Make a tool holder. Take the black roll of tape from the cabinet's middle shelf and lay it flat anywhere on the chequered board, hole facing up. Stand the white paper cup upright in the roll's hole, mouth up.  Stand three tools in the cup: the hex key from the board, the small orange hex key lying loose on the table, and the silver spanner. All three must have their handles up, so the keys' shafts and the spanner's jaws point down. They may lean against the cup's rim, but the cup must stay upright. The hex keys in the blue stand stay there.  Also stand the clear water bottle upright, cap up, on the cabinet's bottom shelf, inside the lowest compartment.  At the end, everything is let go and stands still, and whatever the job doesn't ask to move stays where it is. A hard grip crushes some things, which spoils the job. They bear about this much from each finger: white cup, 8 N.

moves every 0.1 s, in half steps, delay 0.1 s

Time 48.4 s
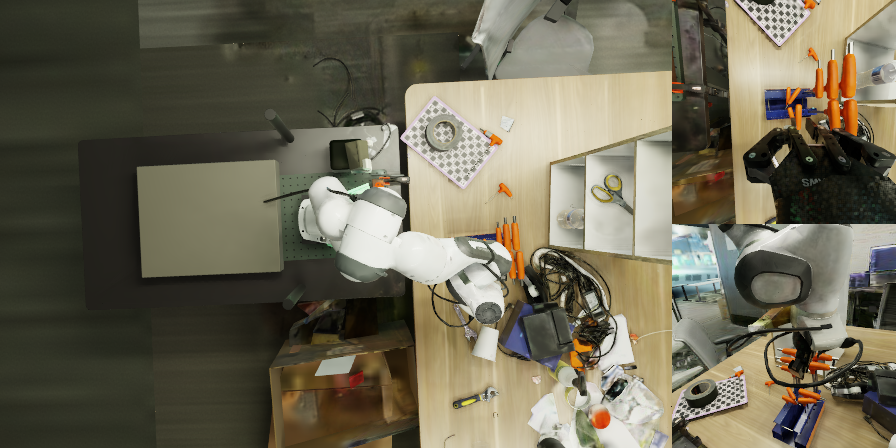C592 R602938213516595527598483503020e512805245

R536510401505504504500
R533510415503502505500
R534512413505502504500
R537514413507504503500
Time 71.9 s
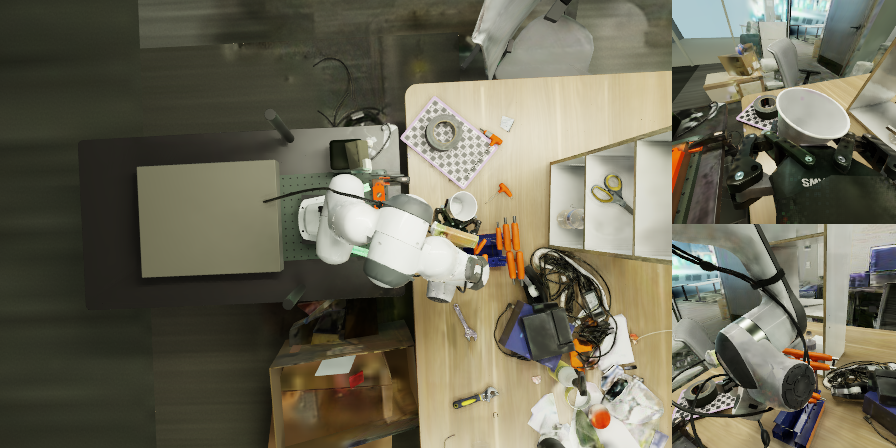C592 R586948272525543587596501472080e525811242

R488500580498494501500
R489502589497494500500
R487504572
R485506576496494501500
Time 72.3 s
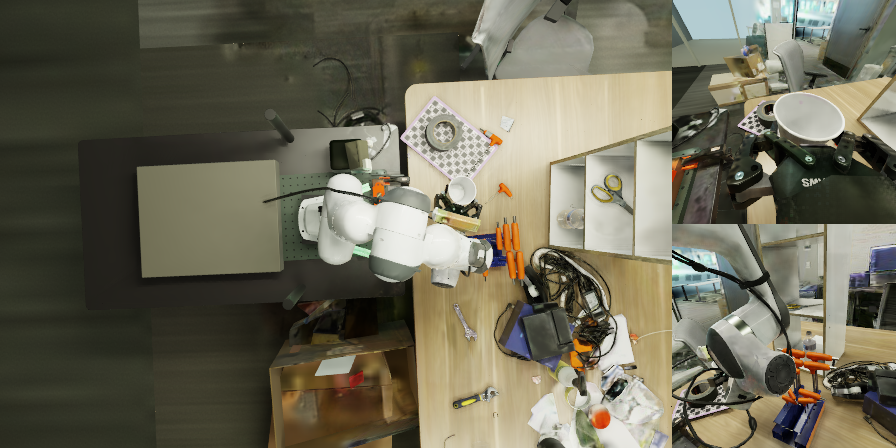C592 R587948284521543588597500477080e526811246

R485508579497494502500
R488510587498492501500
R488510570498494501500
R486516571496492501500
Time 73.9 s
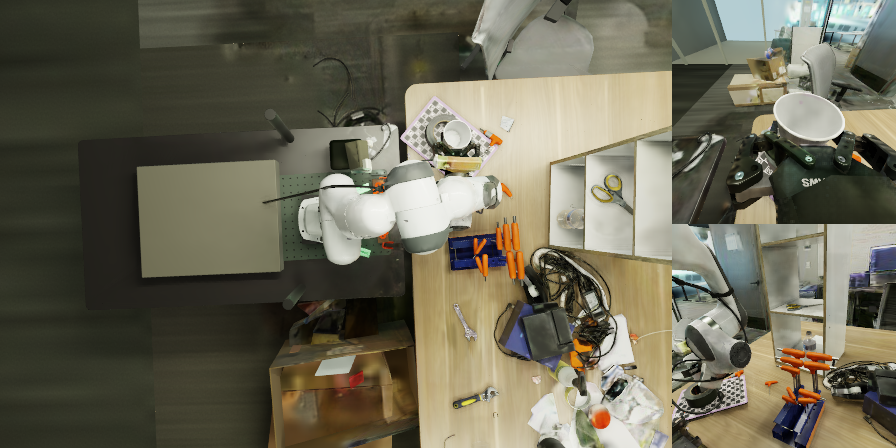C592 R583956329501540592600500498080e538818261

R498546526497494502500
R499544516496494501500
R496544512496494501500
R494542512496494501500
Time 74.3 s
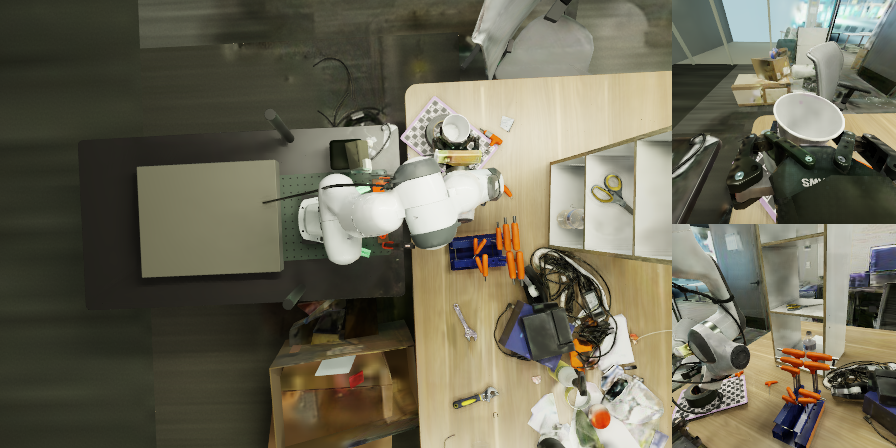C592 R583960333498540592600500502080e543822263

R491538511496492501500e526526506
R490536510496492501500e523524506
R490534507496492501500
R491532504496492501500
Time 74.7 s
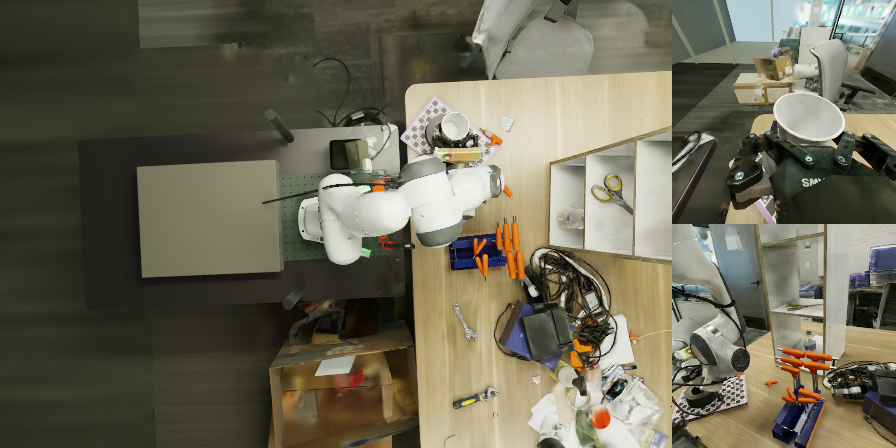C592 R582963336496539592600500504080e546825264

R490530500496494501500
R490526497496494501500
R491520494497494502500
R491516494497496502500
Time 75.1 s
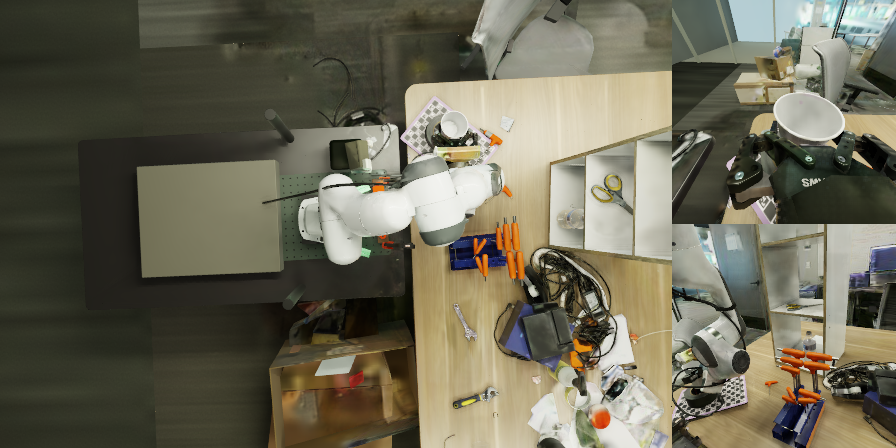C592 R582966337495539592600500505080e548827264

R493514493496496501500
R491512491
R491510491
R493510493
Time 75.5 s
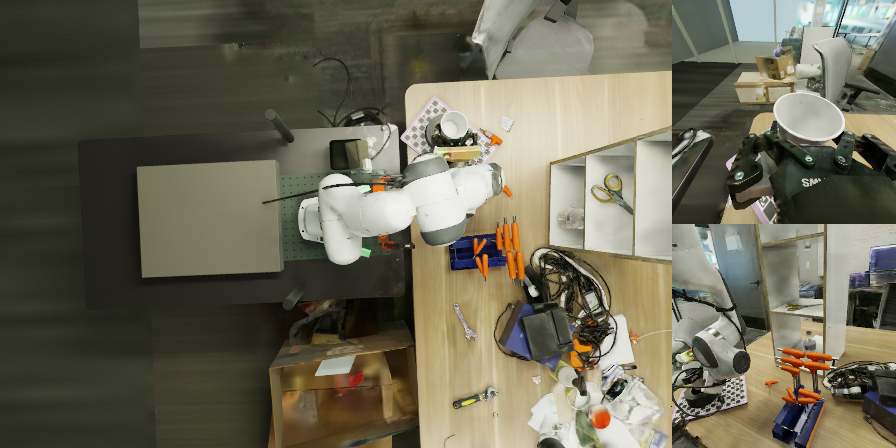C592 R582966336495540592600500506080e548827264

R494508495
R495504496
hold
hold
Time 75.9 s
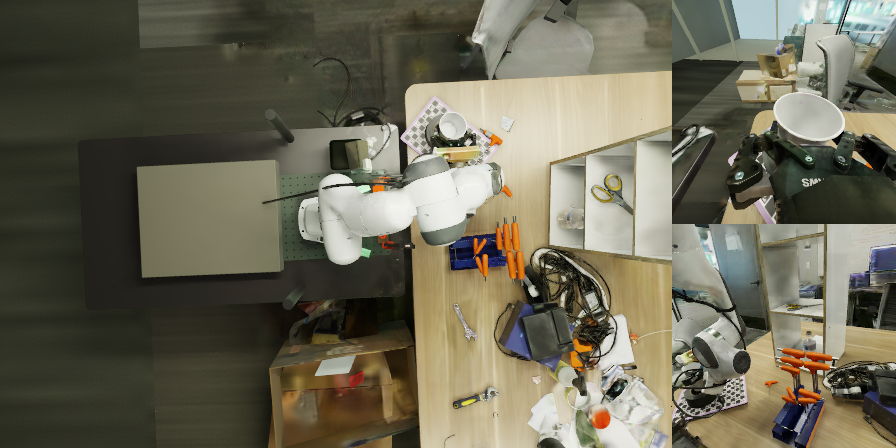C592 R581967336494541591600500507080e548828264

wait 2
R496500498
R492502499
R490506500
R487508499
R487512499
R490514500
R493518500
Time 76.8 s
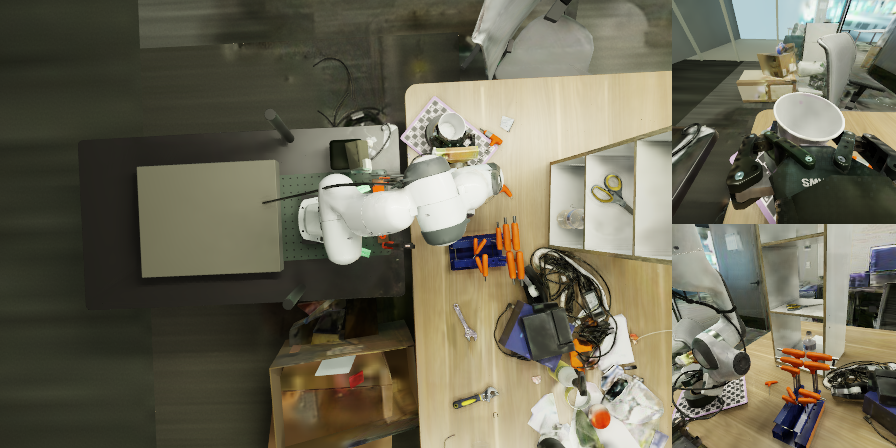C592 R580969336493541591600501507080e549829264

R496520501
R498526501
R503532500
R506538501
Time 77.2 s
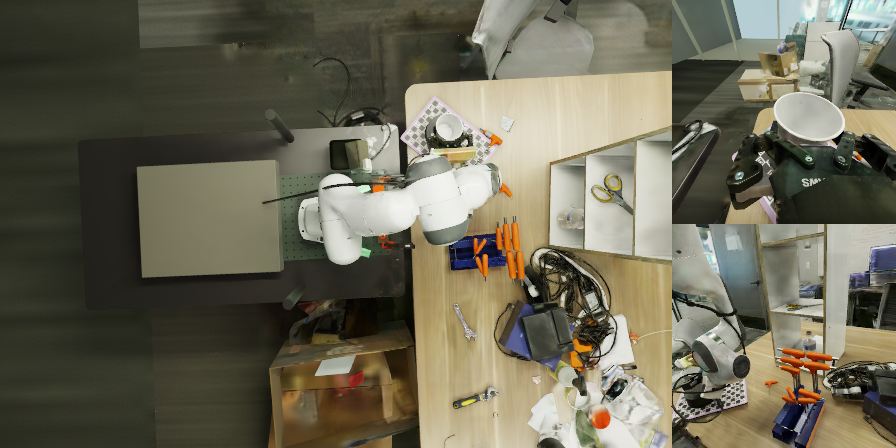C592 R578972335492541591600501508080e551831265

R506540501
R507540503
R508528501
R510524503
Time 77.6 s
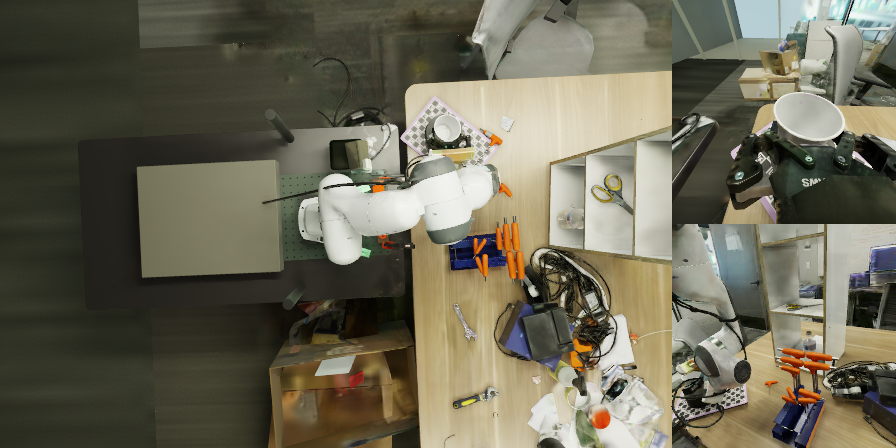C592 R578977335492541591600501509080e554834265

R510522503
R508522501
R507524503
R507524503
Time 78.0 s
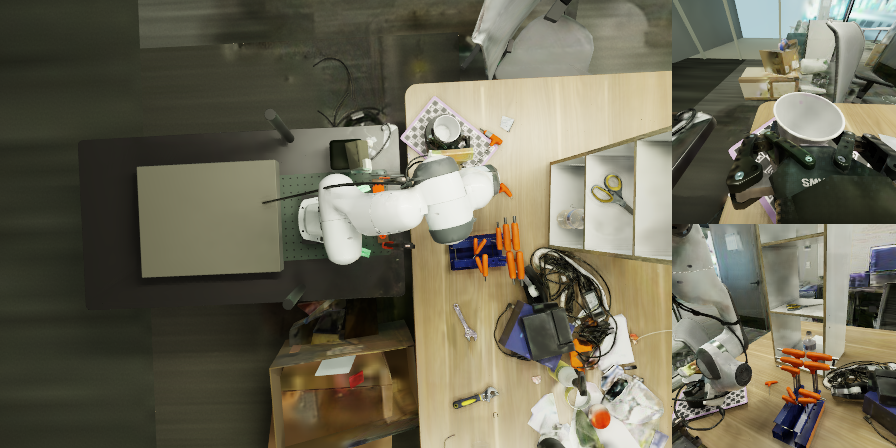C592 R578979335491541591600501509080e555836265

R507520503
R507514503
R507510503
R507506503
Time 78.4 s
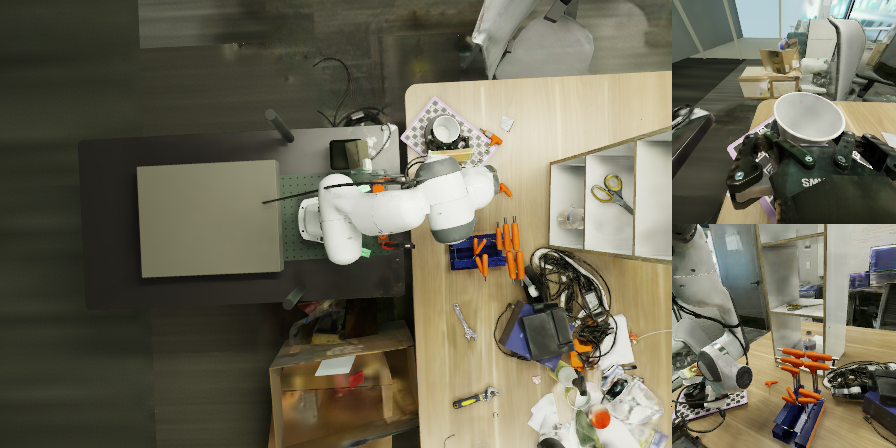C592 R578981335491541591600501509080e556838265

R507504503
R507504503
R507504503
R507502503
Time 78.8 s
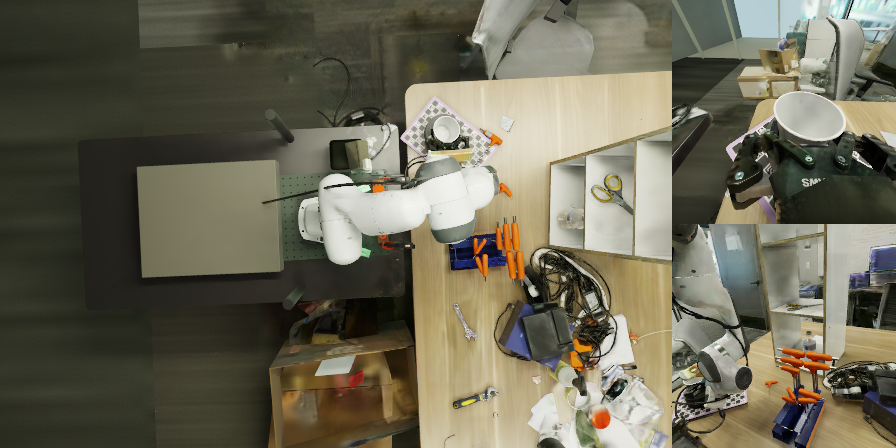C592 R578981335493541591600500507080e556838265

R504500502
R504498502
R502498503
hold
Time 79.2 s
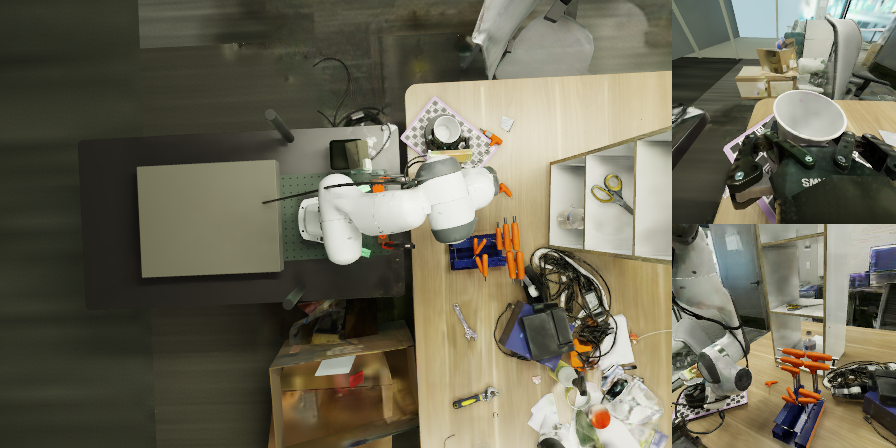C592 R579981335494541591600500507080e557838265

hold
hold
hold
hold
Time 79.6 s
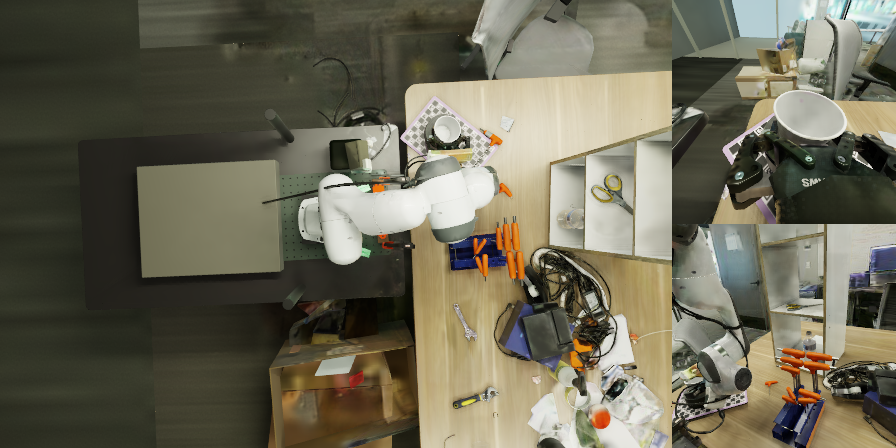C592 R579981336494541591600500507080e557838266

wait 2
R500496476
R503494452
R503490427
R500486410
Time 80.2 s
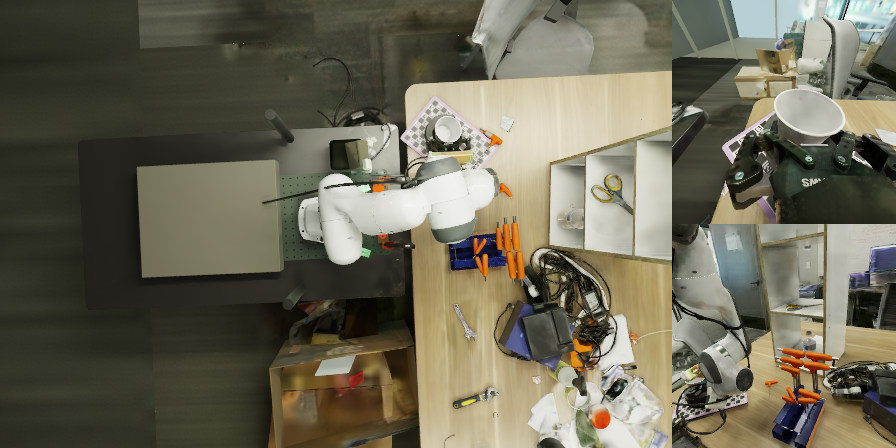C592 R580982330495541591600500506080e557838264

R495480399491496501500
R493472393484496502500
R487468392477494502500
R481462393472494502500
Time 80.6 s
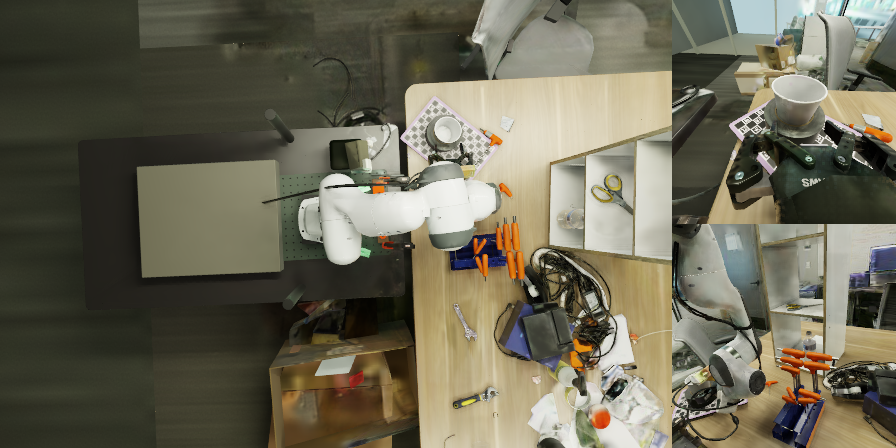C592 R582982317495545589600499506080e555836261

R475458395471492501500
R472456395468494500500
R474460418476494500500
R472460419477496502500
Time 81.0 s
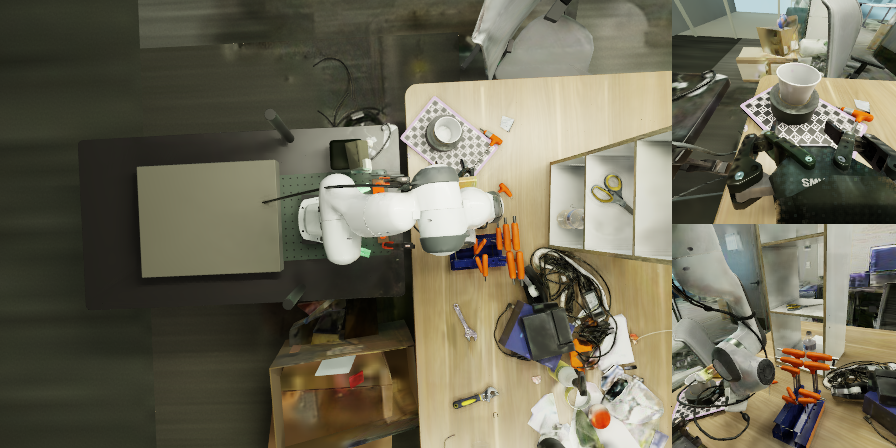C592 R581978303494557582600499509080e549828258

R471462413477494502500
R468464403472494502500
R472466419477496502500
R474464418478496501500
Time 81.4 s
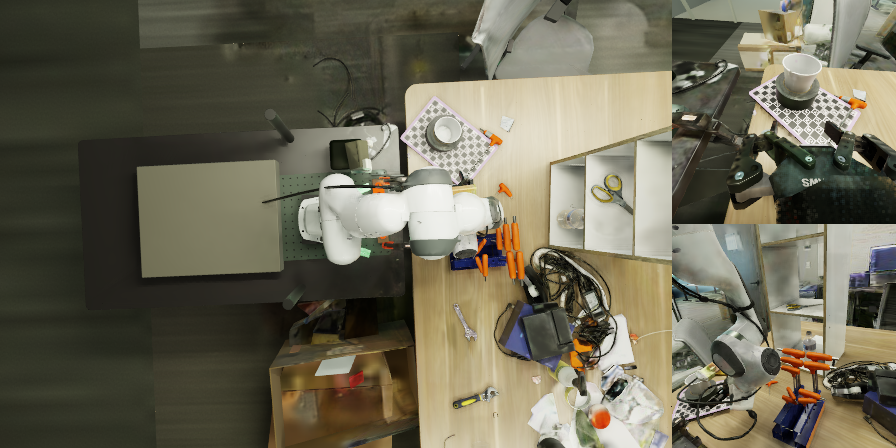C592 R580975292493564576599499510080e544822257

R472462415476496500500
R471462403473496500500
R474466421478498501500
R475462420480498499460
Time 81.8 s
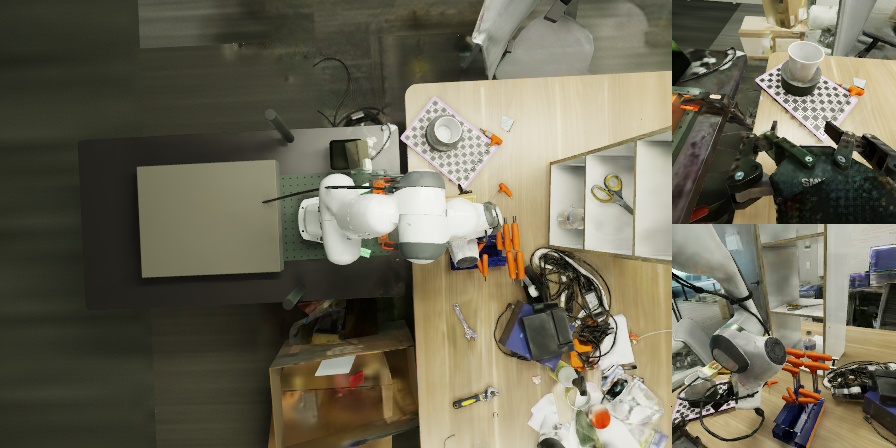C592 R578972280492572569599500512079e537817254

R473464414477496499460
R473464402474496498460
R476466421480498499465
R477464418480498497474
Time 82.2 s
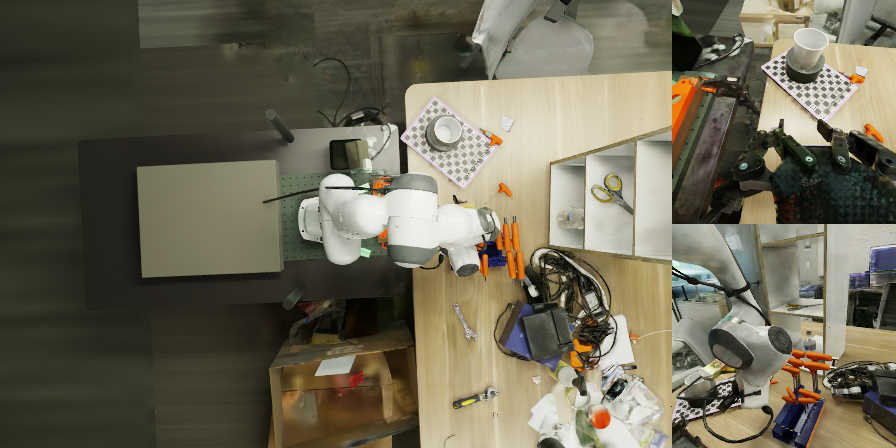C592 R576969268491578562599500514045e531813252

R476464414479498498484
R474464401476498497493
R480468419480498497500
R481466418480498497500
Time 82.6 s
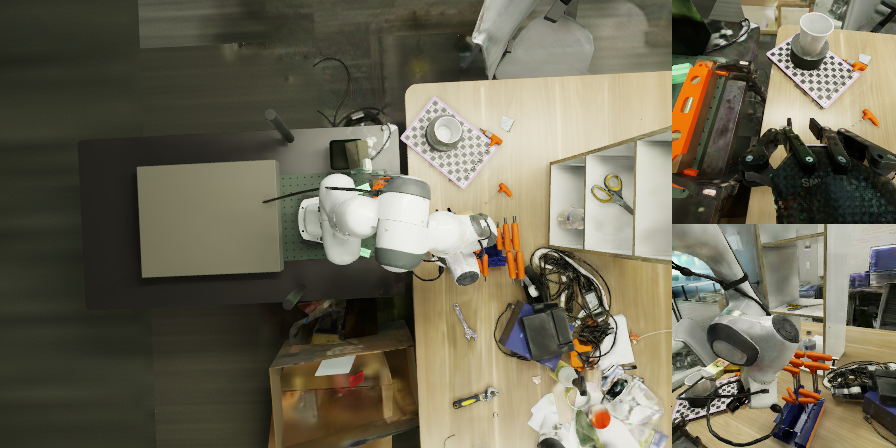C592 R574966257491583555599500515034e526810250

R481468413478498496500
R480466402475496496500
R484470421479498495500
R484470418479498495500
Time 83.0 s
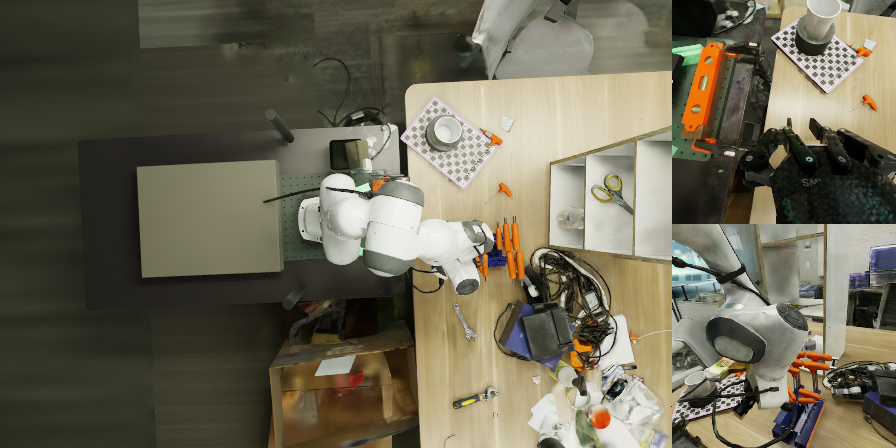C592 R573963246491587548599501517034e521808248

R485470413477498494500
R487472402474496494500
R489474422479498495500
R491476418479498495500
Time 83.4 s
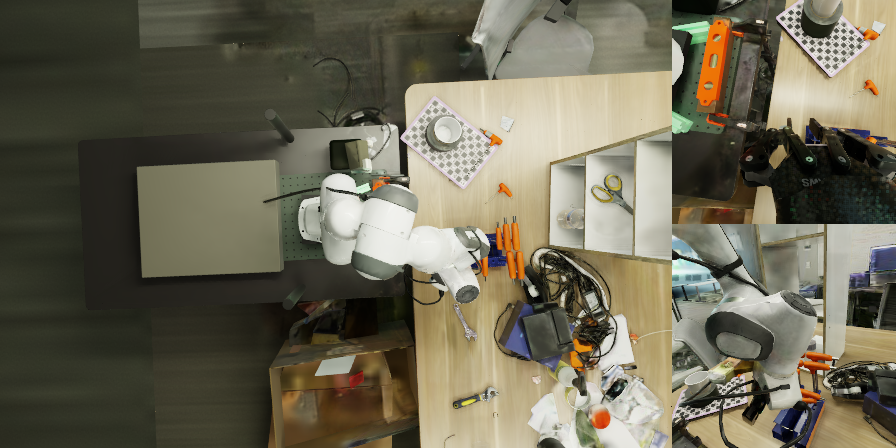C592 R572961234492591540598501518034e516807246

R494478411477498494500
R496478400473496492500
R497480419478496493500
R503482417475496493500
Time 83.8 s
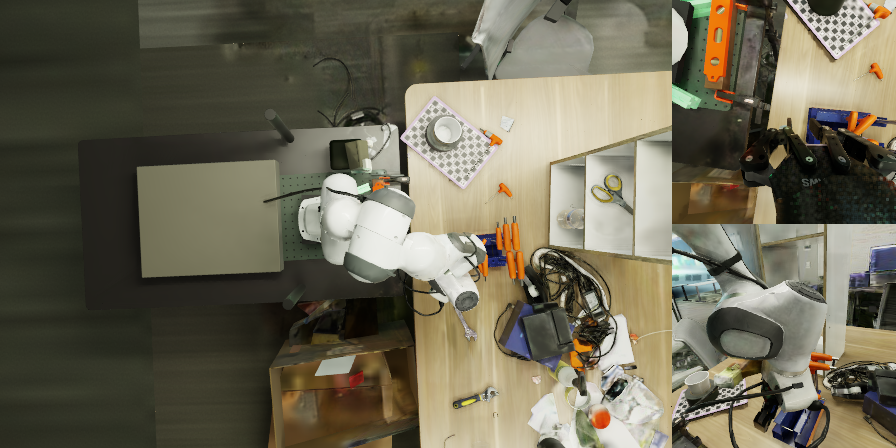C592 R572959221493595530598501520034e514806244

R508486411473496492500
R515490399470494492500
R511490419475496493500
R519498416475494493500
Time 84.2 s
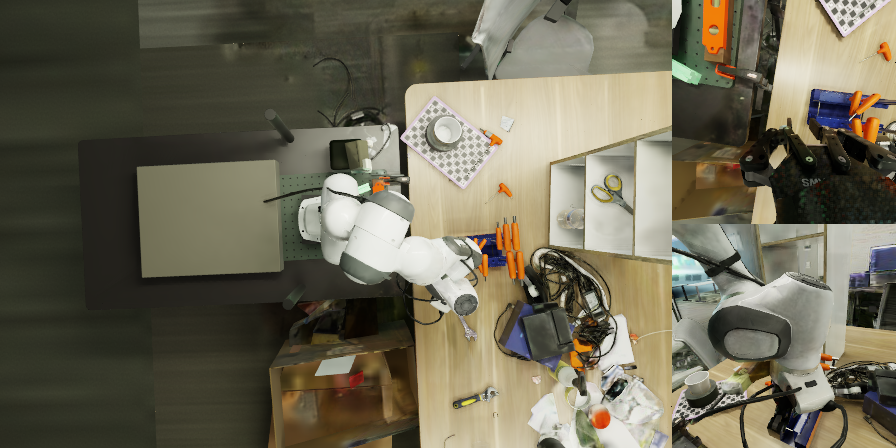C592 R573958211495598520598500521034e513806243

R526508408471492494500
R534516395465490493500
R528516414472492495500
R532528417472492495500
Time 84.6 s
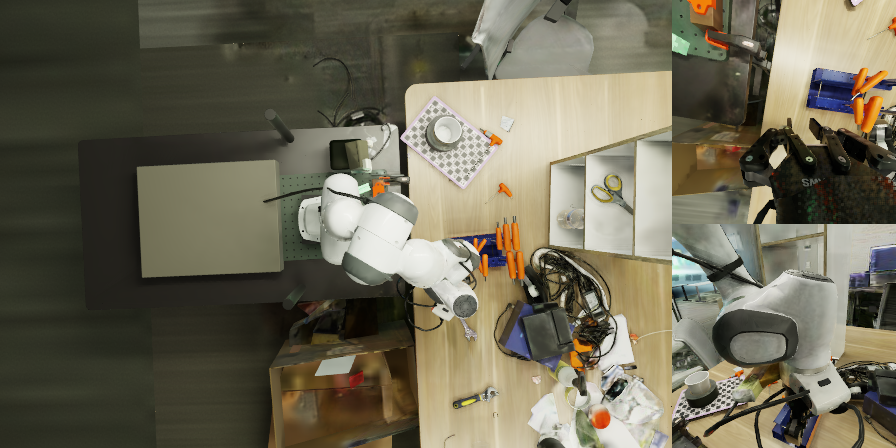C592 R576960200499600506597499524034e518807242

R539536414469490495500
R548542408465486493500
R539538426474486494500
R543548433474484494500
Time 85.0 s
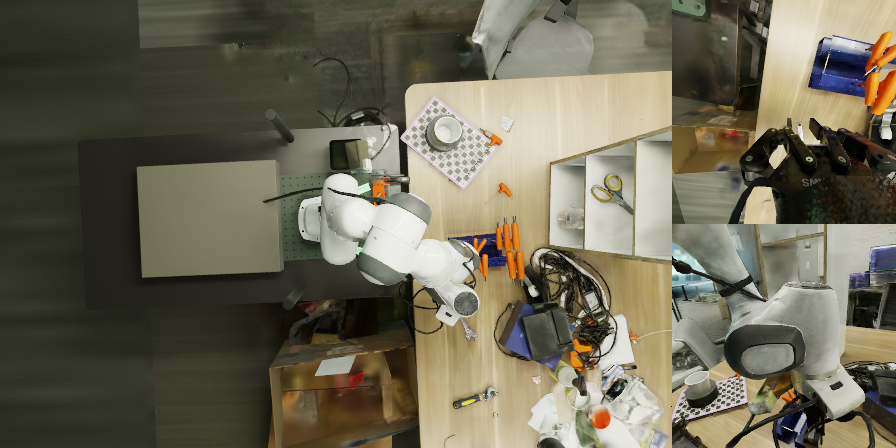C592 R580964190502600494597500526034e525811242

R549556434474484491500
R554564430471484491500
R544554445477486492500
R544564447477486492500
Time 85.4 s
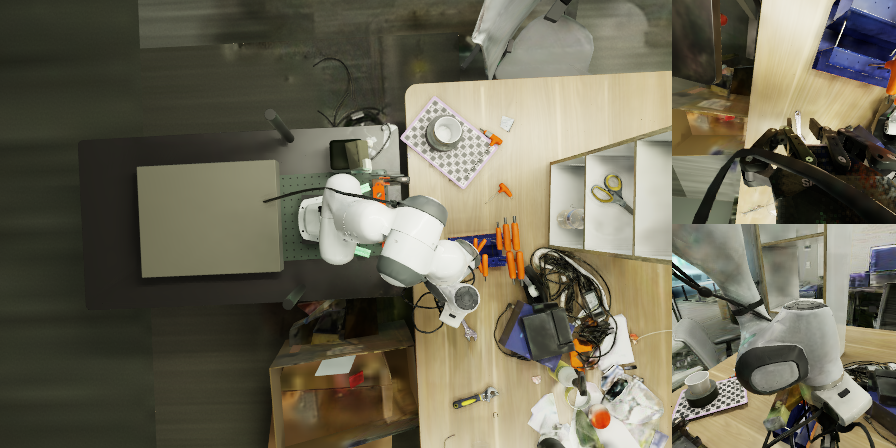C592 R586973182506598480595500532034e537819239

R546566451479486491500
R546568451479484491500
R541564454481486491500
R537558462484486492500
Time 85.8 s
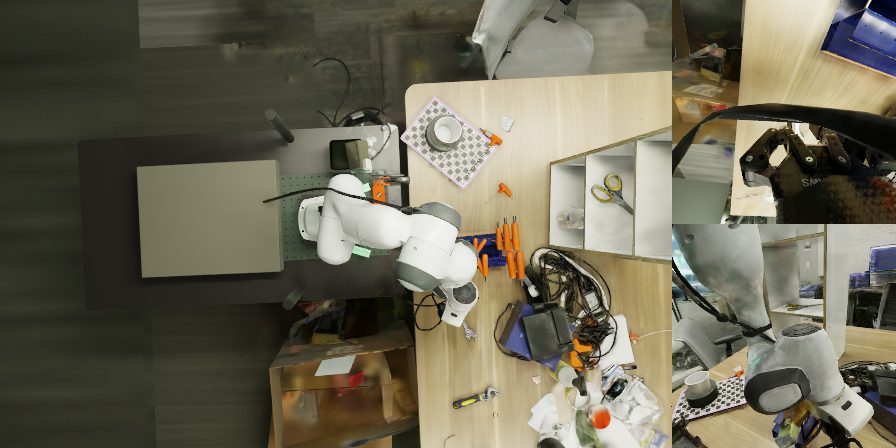C592 R590982176510595471593501537034e546828236

R534548469487488492500
R530538474489488491500
R529530479490490492500
R526522484493490493500
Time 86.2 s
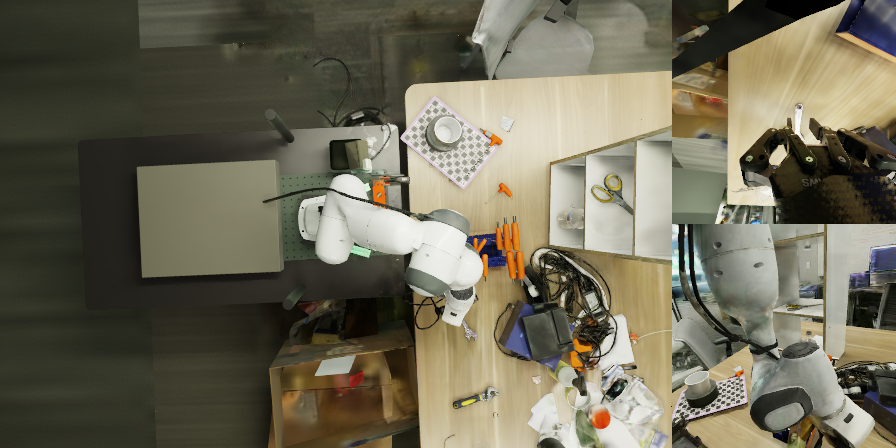C592 R591988173513593467592501539034e552835233

R525518487494490495500
R525516487495490493500
R524516488495490493500
R522516489495490493500
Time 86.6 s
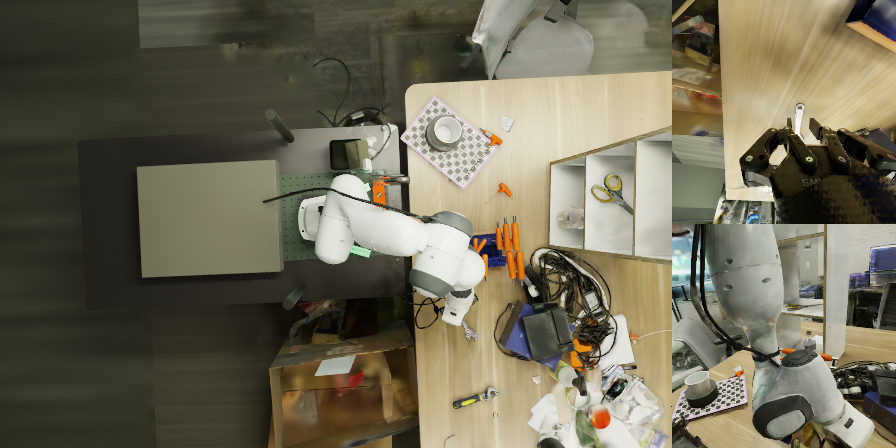C592 R592990172514593465592501540034e554838231

R521510492495490493500
R519506496498492494500
R520502498499492496500
R519498499499492496500
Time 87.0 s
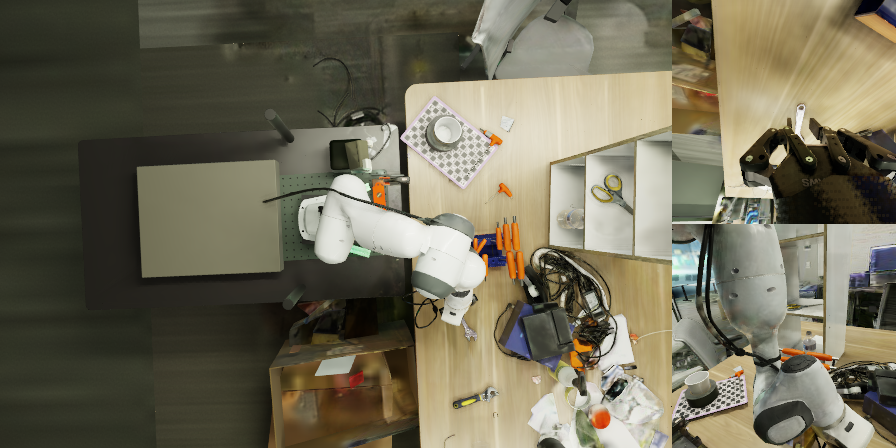C592 R592992171515592464591502541034e555840230

R519496499499492496500
R517498500499492496500
R514498500499494496500
R509500499
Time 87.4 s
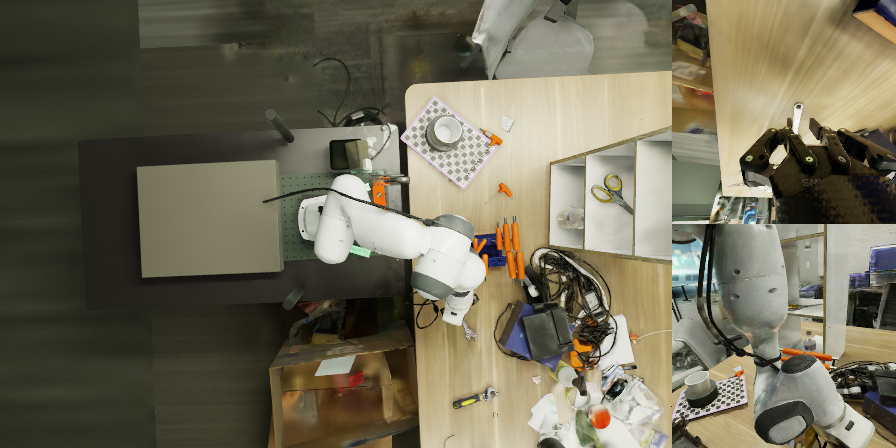C592 R594991171517592464590500543034e555840229

R503500498
hold
hold
hold
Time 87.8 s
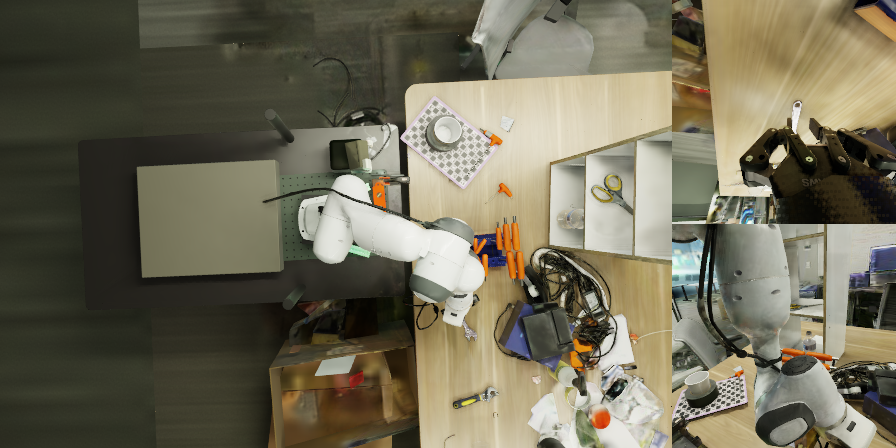C592 R595991170518591464590500544034e555841228

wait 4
R502518489
R507538478
R509546474
R509550474
R506536481
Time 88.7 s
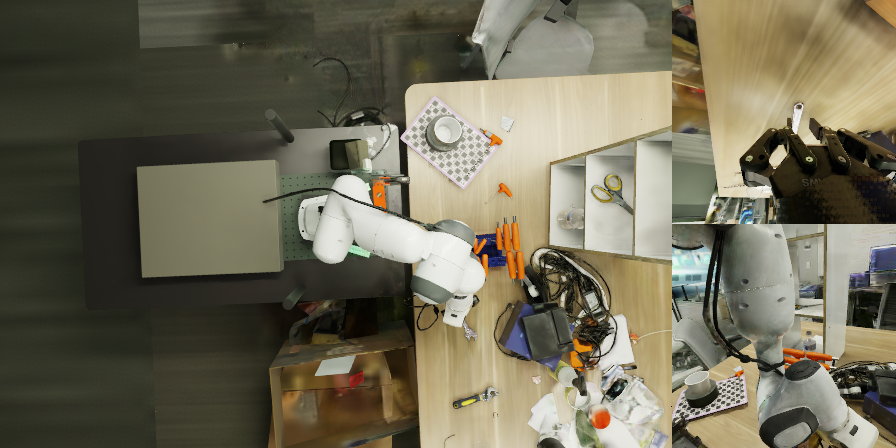C592 R595996168518591464590500544034e556844226

R506522488
R507510495
R506502498
hold
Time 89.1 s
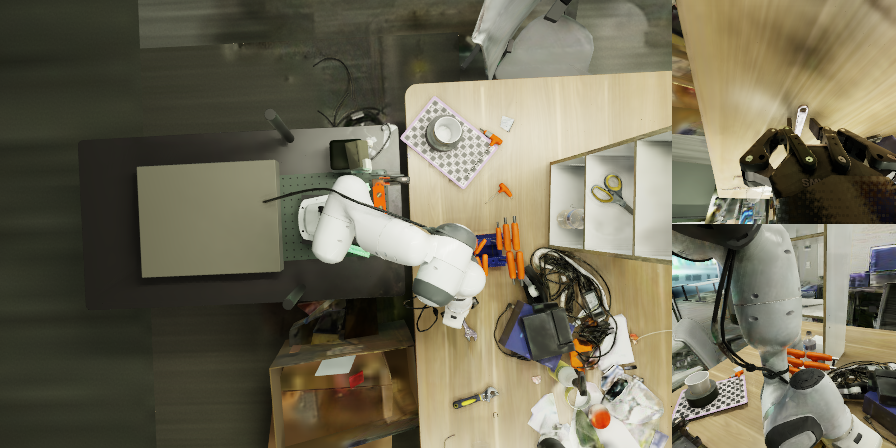C592 R596999167518591463590500544034e557848224

hold
hold
hold
R498500501503502500467
